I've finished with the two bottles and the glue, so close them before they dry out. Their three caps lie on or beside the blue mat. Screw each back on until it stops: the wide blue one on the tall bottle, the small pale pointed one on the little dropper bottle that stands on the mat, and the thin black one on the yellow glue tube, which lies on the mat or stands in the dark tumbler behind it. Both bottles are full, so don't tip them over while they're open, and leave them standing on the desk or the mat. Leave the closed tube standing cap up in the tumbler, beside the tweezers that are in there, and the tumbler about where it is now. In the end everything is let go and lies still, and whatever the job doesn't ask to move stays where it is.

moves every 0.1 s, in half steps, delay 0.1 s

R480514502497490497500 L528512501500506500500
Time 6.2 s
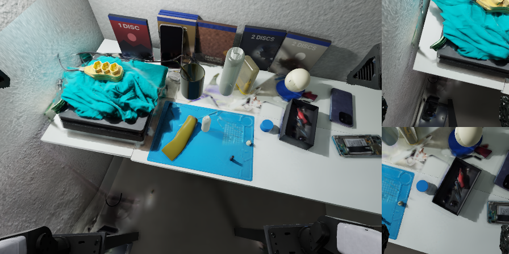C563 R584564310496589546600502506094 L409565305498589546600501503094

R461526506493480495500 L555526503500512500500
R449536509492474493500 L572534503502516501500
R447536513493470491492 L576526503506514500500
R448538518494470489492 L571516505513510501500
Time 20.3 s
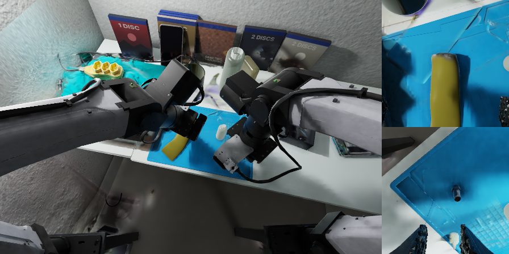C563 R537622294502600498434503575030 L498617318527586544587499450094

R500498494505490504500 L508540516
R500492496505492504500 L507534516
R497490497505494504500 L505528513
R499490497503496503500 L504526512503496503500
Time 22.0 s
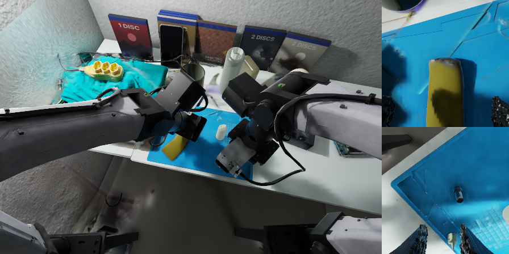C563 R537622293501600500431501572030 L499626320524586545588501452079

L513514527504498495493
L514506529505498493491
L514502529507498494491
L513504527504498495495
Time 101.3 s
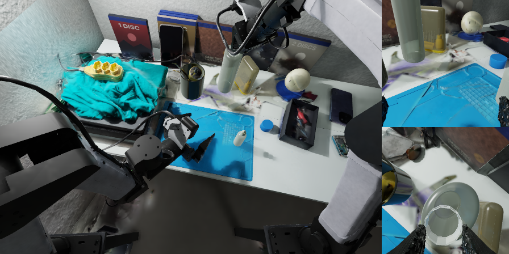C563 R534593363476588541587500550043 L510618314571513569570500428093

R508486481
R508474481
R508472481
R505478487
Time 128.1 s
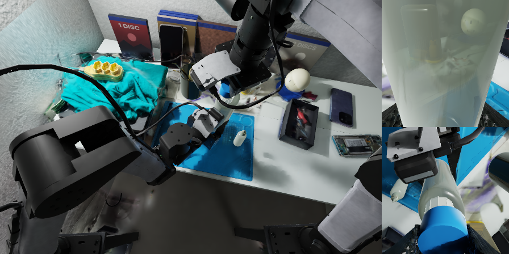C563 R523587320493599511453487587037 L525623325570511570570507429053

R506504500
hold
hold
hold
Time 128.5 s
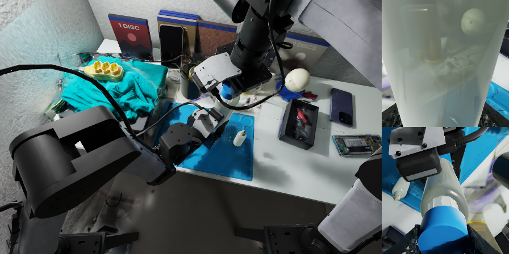C563 R524588320494599510453488587037 L525623325570511570570507429053

hold
hold
R498504499498500499508
R498512499
R497520501496500498500
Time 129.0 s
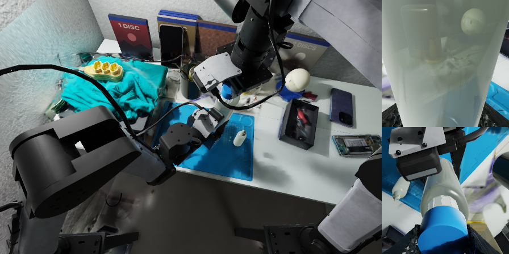C563 R524588320494599510453488587037 L525623325570511570570507429053

R497526503
R495524507498500499500
R494530504494500498500
R495530502494500498500
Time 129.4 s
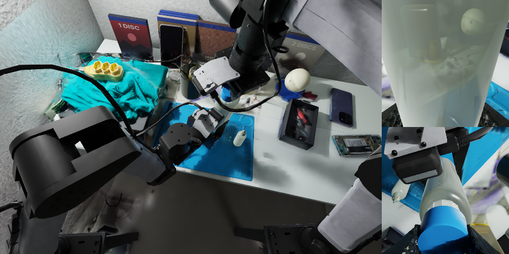C563 R524591321495600508453491588037 L525623325570511570570507429053

R495528502
R496528498493500497500
R497532497488500493500
R499536497486500492500
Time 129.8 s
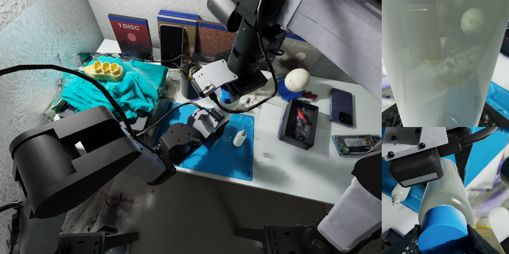C563 R524593321496600507452492588037 L525623325570511570570507429053

R499534497486500492500
R500534496488500493500
R500534496488500493500
R500532496488500493500
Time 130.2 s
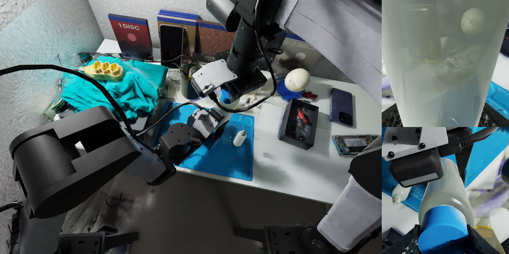C563 R524593321497600506452493588037 L525623325570511570570507429053

R500532496488500493500
R500532496488500493500
R500500500500500500500
hold
R500500500
R500498500
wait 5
R501506498496502498490
R501514498493504497490
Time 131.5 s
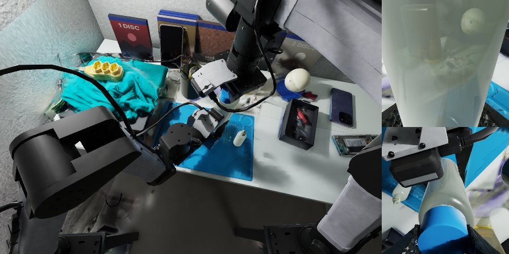C563 R524593321497600506452493588037 L525623325570511570570507429053

R502520496491506494490
R502528496488508493490
R502536494486510492490
R502540494482510491490
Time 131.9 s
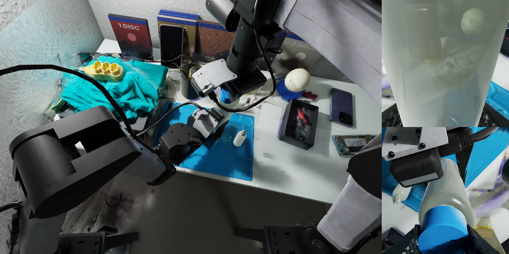C563 R524593321497600506452494588037 L525623325570511570570507429053

R502542494483536493490
R502540494483560493490
R505540493483578493490
R503540493483588493490
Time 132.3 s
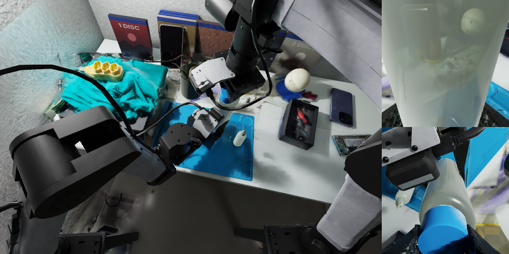C563 R524593321497600505464494593037 L525623325570512570570507429053

R503540493483594495490
R504540495484596496490
R504538495484598496490
R504538495484598496490
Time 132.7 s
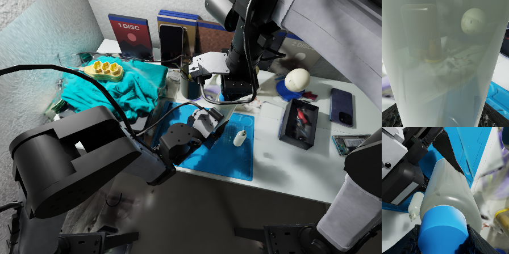C563 R524593321497600505503495600037 L525623325570512570570507429053

R504538495484600496490
R504538495485598494490
R504536495487598495490
R504536495487596495490
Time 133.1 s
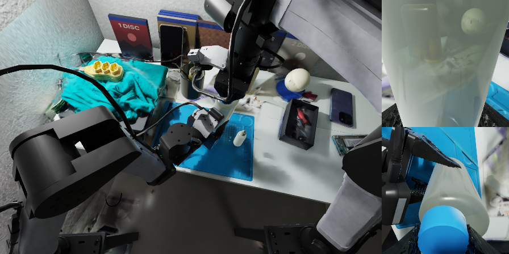C563 R524594321498600503546498589037 L525623325570512570570507429053

R504534495489596495490
R504532495489596495490
R504532495489596495490
R504532495489596495490
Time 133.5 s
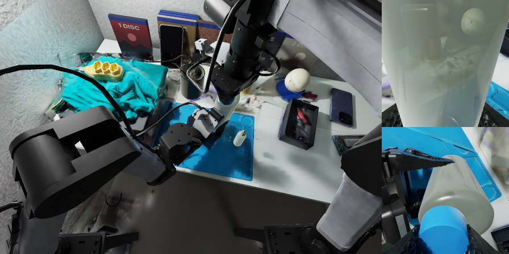C563 R524594320498600503581501558037 L525623325570512570570507429053

R504530495489598495490
R504530495489598495490
R503530497489598495490
R503532497489598495490
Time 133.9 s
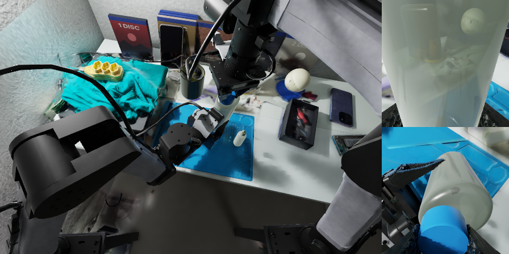C563 R524594320497600502598502519037 L525623325570512570570507429053

R503536497491598496490
R503534497491598496490
R506536496489600495490
R506538496489600495490
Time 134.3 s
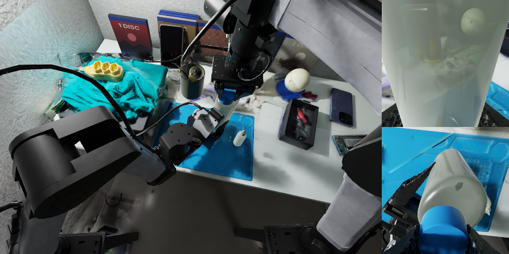C563 R523594321497600503597504478037 L525623325570512570570507429053

R506538496489602495490
R507536494489602495490
R509534495488604493490
R500500500500500500490
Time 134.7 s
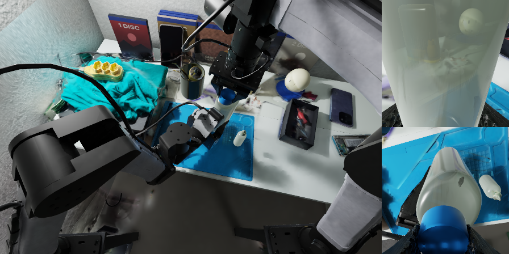C563 R523594320496600503588505453037 L526623324572512569568507427053

R500500500500500500490 L497500503
L496500505502494501490
L496500505
L497500503
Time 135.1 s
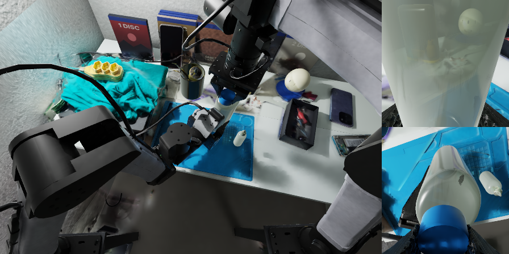C563 R523594320496600503587505450037 L526623324571512569569507428053

L497500503
R502508501499506497490 L497500503
R503516499497508497490 L497500503
R503524497495512496490 L498500504
R503532497494514493490
R504538495492516493490
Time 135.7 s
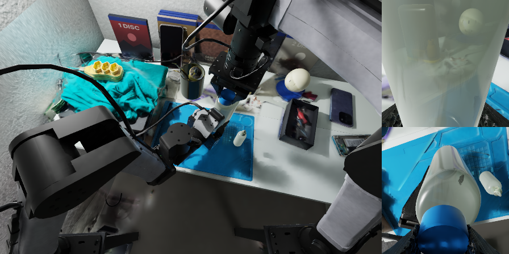C563 R523594320496600503587505450037 L526623324571512569569507428053

R506542496489518491490
R506542496489538491490
R504540495489558491490
R504540495489578491490
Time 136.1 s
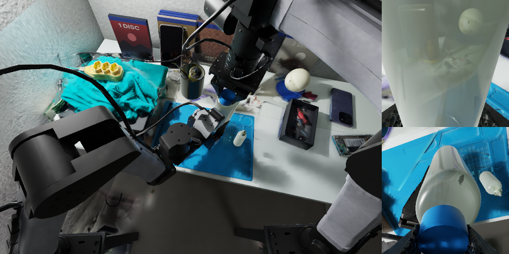C563 R523594320496600503586505450037 L526623324571512569569507428053

R500500500500500500490
R500500500500500500490 L497500503
L496500505
R500500500
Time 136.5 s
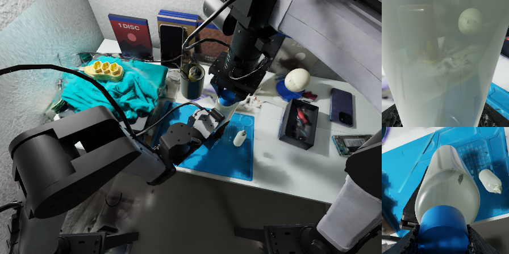C563 R523594320497600503585504447037 L526623324571511569569508428053

hold
hold
R500500500500502500532 L502492501502500496490
R500500500500502500532 L502486501
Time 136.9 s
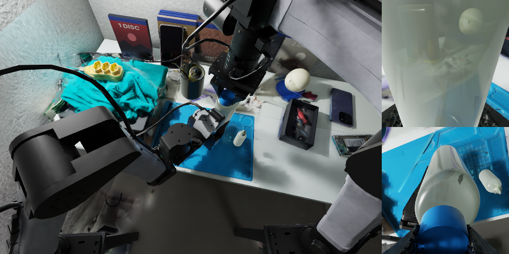C563 R523594320497600503585504447047 L526623324571511570569508428053

R500500500500502500520 L504482502502500494490
L507478499503502493490
R500484500503502503500 L507478499503504493490
R499470502509502506500 L508480497501504492490
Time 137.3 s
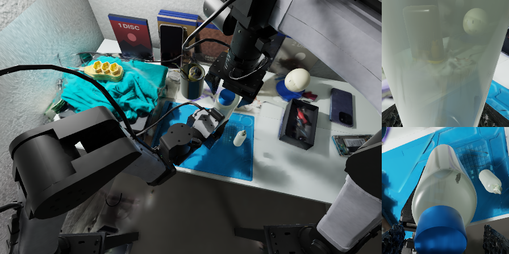C563 R523594320497600503585504447067 L525622325569511571571510430053

R499456502511502509500 L507480499498506488490
R497440501515502510500 L507480499495506487490
R505434489519502512500 L506482500492506484490
R514428476520502515500 L506482502488506482490
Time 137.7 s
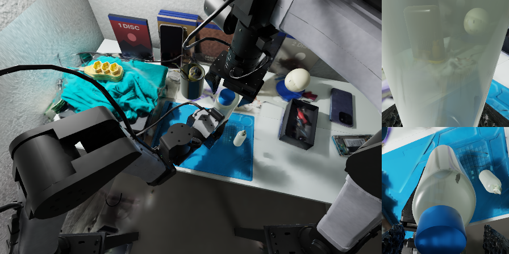C563 R523593320496600504584506447067 L525622325569511572571510430053

R522430461520500515500 L506482502490506483490
R523432460520500515500 L506482500492506484490
R521438465520500515500 L506482500493508486534
R517446470520500515500 L506482500493508486534
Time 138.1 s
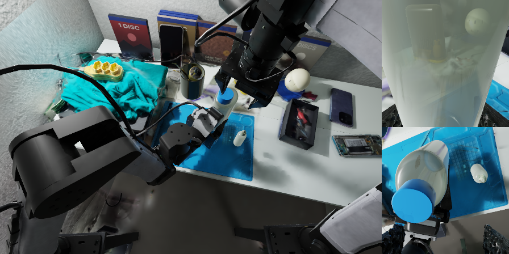C563 R528586313493599509584510447067 L524623325568511572572507431058

R509458482519500512500 L504470495493508486528
R500464496517500511500 L501458487495508487500
R493470506515500510500 L496448472498508488500
R493476508513500510500 L486436464500508489500
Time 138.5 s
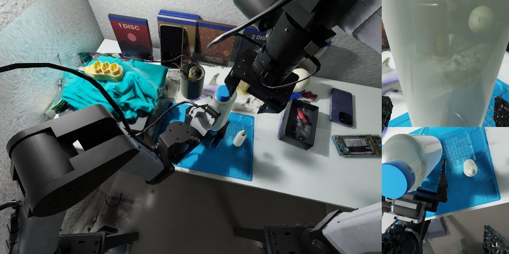C563 R530584309492599510584512447067 L522623326568514572573504431085

R493476508513500510500 L479432455503508488500
R493476508513500510500 L475438451503508488500
R493476506511500509500 L474446448503508488500
R494480504510500506500 L478448454505508487500
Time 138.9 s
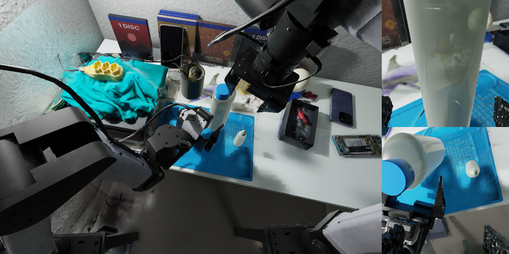C563 R530582310490599514584516448067 L515620320567516572573504431085

R495490502505500504500 L485442462506508485500
R497496503 L498438473509508482500
L502436475509508482500
L503438476509508482500
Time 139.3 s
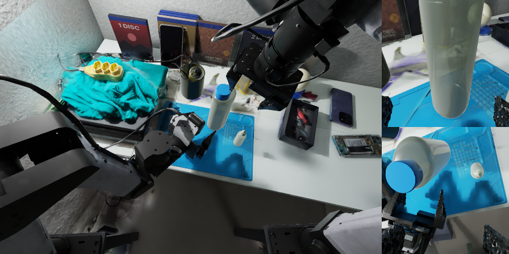C563 R530580310488598516583519448067 L512620317567518572573504431085

L500442474509508482500
L502440475509508482500
L503442476509508482500
L504440474509508482500
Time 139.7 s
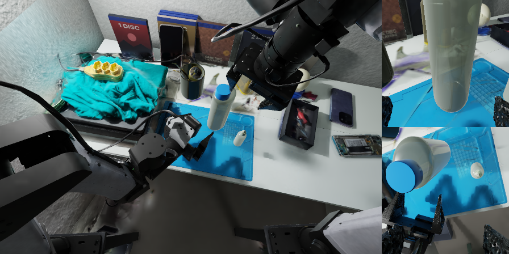C563 R530580310488598516583519448067 L509619314567517572573504431085

L505440476509508482500
L509442478509508482500
L514446482509508484500
L515448484509508484500
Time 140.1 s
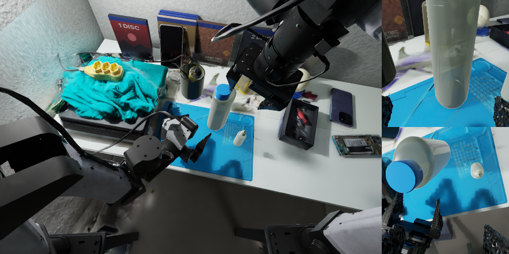C563 R530580310488598516583519448067 L508618313567517572573504431085

L515450484509508484500
L517450485507508483500
L518450483509508484500
L514456486506506485500
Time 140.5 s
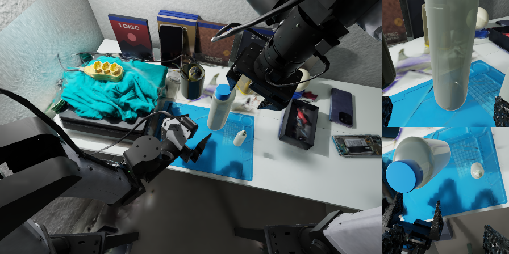C563 R530580310488598516583519448067 L508615313568514572572503431085

L510470491505506489500
L504488495502504494500
hold
L501504498
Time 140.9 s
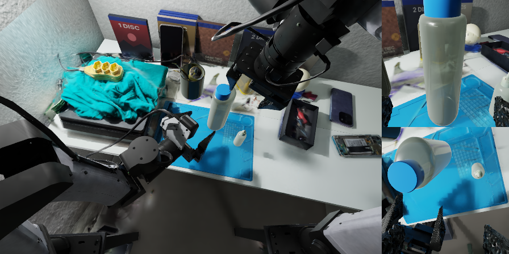C563 R530580310488598516583519448067 L510611312570508571571501429085

L500506500
L500506500
L500506500
L499506502
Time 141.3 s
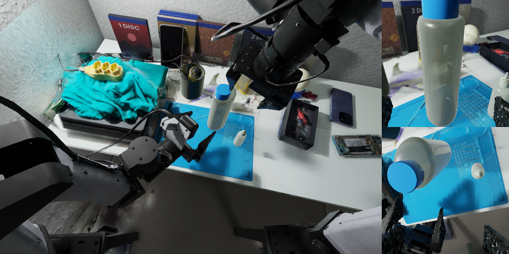C563 R530580311488598516583519448067 L510610311571508570570501429085

L499506502
L499506502
L499506502
L499506502
L500506500
L499506502
L500506500
L500506500
L499506502
L500506500
L500506500
L500506500
L500506500
L499504502
L500504500
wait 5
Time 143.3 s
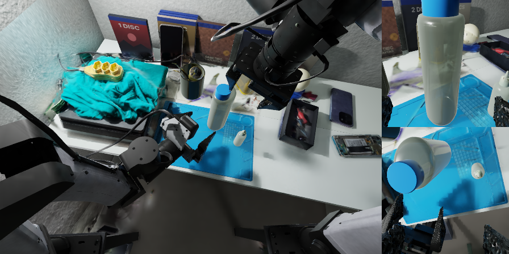C563 R530580311488598516583519448067 L510611311571508570570501429085

done
